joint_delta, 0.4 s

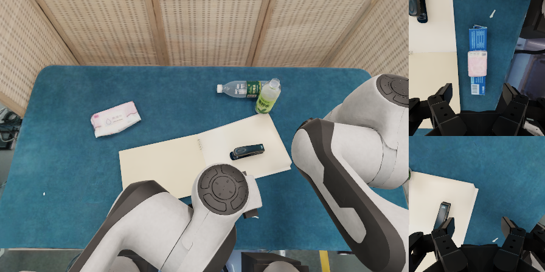R joints -10 -28 4 -157 2 129 4, 361 -288 234, 0 0 -100, -84 -54 0, 68. L joints -15 -39 -39 -160 -28 124 -1, 209 -18 224, 1 2 -100, -97 -25 -1, 73. Camera 153 6 883, 36 -1 -93, 3 -100 2

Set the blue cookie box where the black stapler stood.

R500500500500500500500501 L501503498499490504504501
